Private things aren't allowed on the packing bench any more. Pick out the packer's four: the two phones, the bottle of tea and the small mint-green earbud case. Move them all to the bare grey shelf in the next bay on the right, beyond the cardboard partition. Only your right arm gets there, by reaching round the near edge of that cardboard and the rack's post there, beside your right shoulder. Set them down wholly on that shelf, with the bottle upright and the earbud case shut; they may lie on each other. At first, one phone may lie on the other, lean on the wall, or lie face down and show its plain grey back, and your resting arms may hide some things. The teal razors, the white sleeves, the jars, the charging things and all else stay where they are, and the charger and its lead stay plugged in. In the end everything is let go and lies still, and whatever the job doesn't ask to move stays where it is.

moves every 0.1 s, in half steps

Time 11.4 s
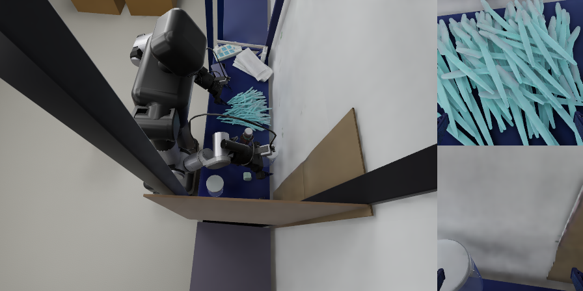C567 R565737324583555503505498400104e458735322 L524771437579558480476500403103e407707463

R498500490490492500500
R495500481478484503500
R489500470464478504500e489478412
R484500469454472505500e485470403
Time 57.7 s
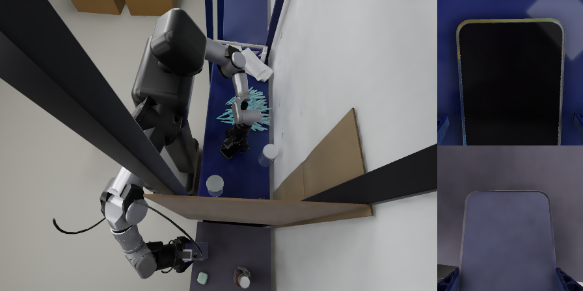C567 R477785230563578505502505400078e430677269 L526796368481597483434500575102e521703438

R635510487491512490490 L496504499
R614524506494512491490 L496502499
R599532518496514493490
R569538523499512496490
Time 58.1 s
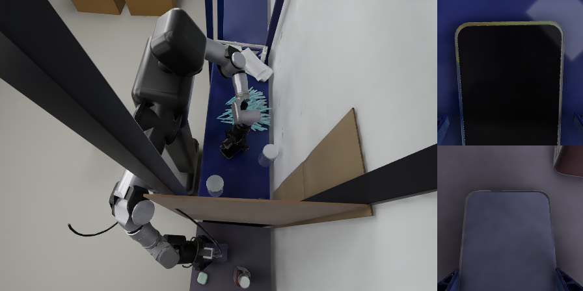C567 R498791230566575495492500400078e435681269 L526796368480596483434500576102e521703437

R551534523500508498490
R524532513 Le505490497
R510526508 Le505490497
R502514500500500500524 L506498501
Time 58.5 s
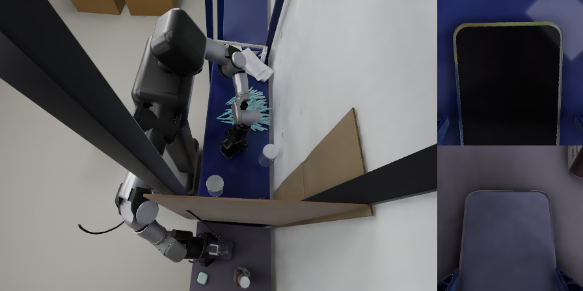C567 R502796232566575493490499401079e436686270 L525796368480597483435500576102e521703437

R504504501502498500524
R505500503501498498520
hold
hold
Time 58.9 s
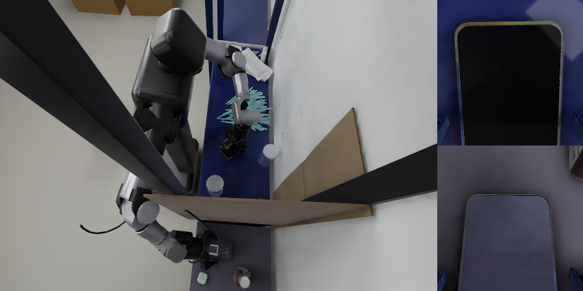C567 R503796232567574493490500400101e437687270 L526796368480596483434500576102e522702437

hold
hold
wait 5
R496476499 L500476500
R491452498 L502452500
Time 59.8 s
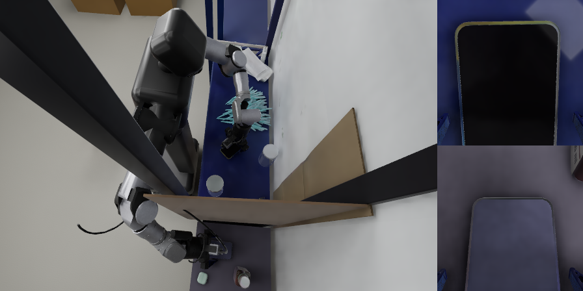C567 R503793232567574494490501400101e435684270 L526793368480597483434500575102e522701439

R479446497499502502500 L508442508498500499500
R470454503 L511446520493500497500
R439474502497504505500 L522450550491498496500
R415488497496508507500 L532450573490496494500
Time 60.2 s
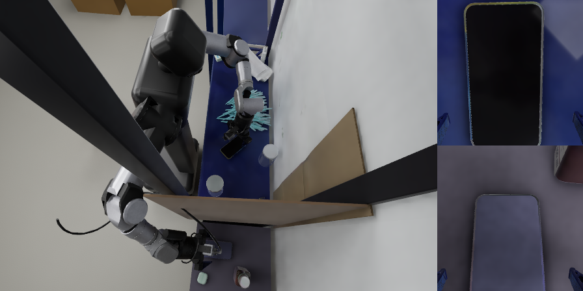C567 R494785232566575491488499401101e429674270 L530782376483596478434505575102e525695450

R382504505496512509500 L535448595492494494500
R369510511496512509500 L530442602495496495500
R367510527499512506500 L529450604499494494500
R377504537499510504500 L524460603501494494500
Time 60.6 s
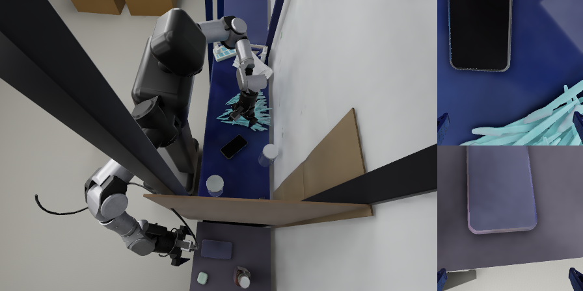C567 R469787236561577485481496402101e414670277 L537772398489596476431510572102e522686473

R396498564500508500500 L520476612501494494500
R410492581501508498500 L523488622503492493500
R433486600503504497500 L516494630505492495500
R448480609503502497500 L516494628504492493500
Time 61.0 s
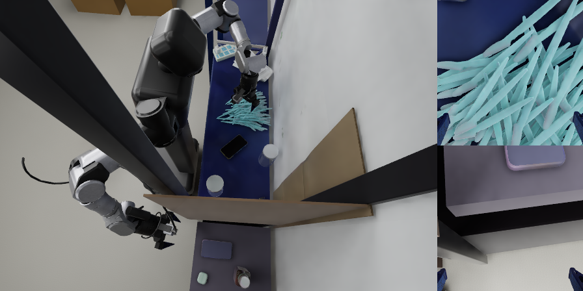C567 R452785254562576483477497403101e399667290 L542769424495597478428512568102e513677490

R479474618503498493500 L512492620506492492500
R498470624503494493500 L508488613507494494500
R521462624502490491500 L505488581505496497500
R530458625502490491500 L505492556503496497500
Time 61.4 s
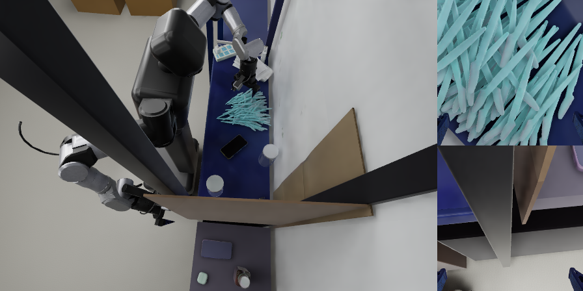C567 R453778279567573487482499402101e389662305 L544767444500598482426512566102e503670500

R541454622502488489500 L502496524
R549452618501484487500 L500500508
R563450608499482486500
R572448602498480484500
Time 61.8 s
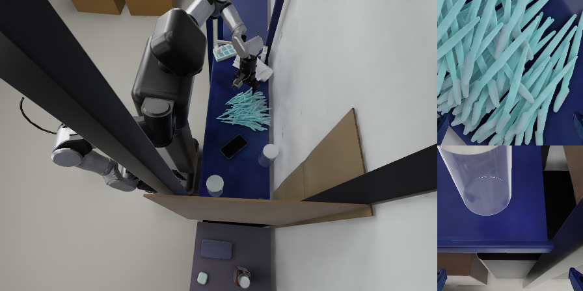C567 R465768302575566496495499400101e386659315 L545767446500598482426512566102e502669501

R584444593498478482500
R588446586497476480500
R594450587497472478500
R596458586497470478500
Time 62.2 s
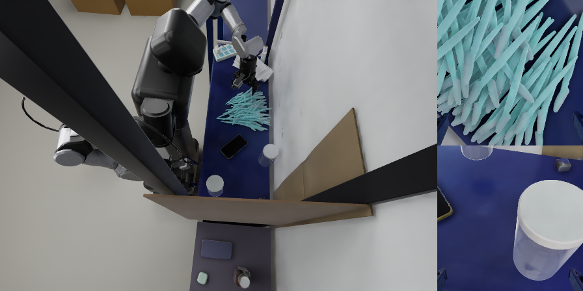C567 R483757320584554509513496401101e386663315 L545767446500598482426512566102e502669501

R590480584498468484500
R583500581497468488500
R578526586498464499500
R577544591499464506500
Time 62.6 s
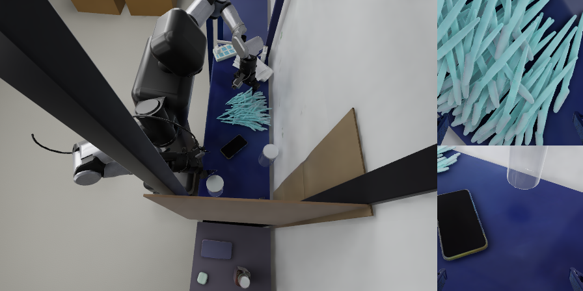C567 R500760337581551528536493407101e393681303 L545767446500598482426512566102e502669501

R568554589498462511500
R557560585498462517500
R551568578496464519500
R549572575496468517500
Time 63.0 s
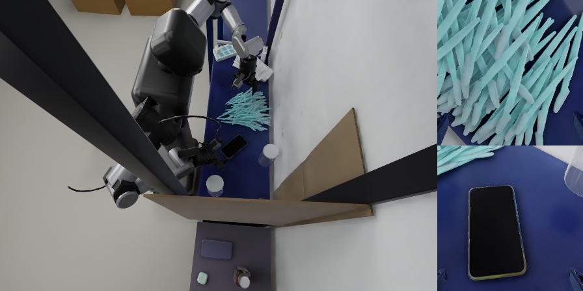C567 R512773354565560546559499419101e416703288 L545767446500598482426512566102e502669501

R550580562495478512500
R554584553496486507500
R538570540499494504500
R529548526
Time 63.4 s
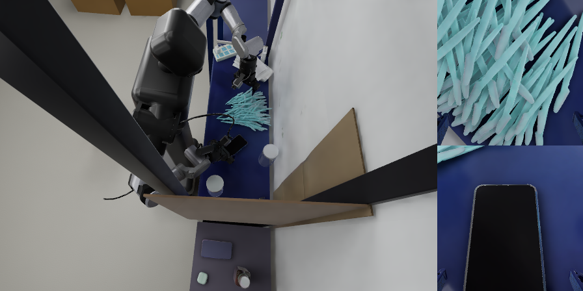C567 R521787364558564550565500424101e433716290 L545767446500598482426512566102e502669501

R511526512e522514507
R502508501e514502497
R498504499
hold
